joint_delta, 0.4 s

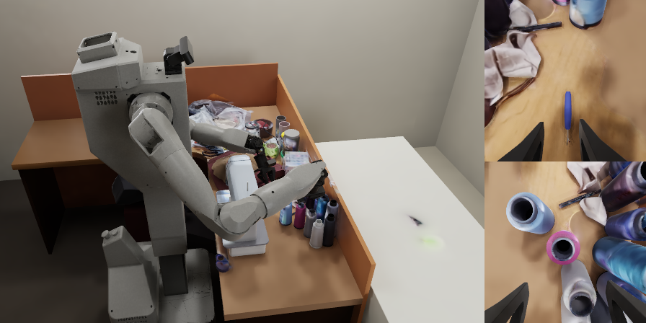R joints -45 -45 54 88 8 -22 80, 597 -183 180, -5 35 -93, 99 16 1, 67. L joints 4 33 -26 -99 0 27 50, 506 83 66, 25 -69 -67, -94 -33 0, 30. Camera 115 -1531 1334, 13 82 -56, 99 -15 0

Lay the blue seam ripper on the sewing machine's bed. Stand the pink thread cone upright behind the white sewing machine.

R396460653504390491422499 L500500500500500500500499
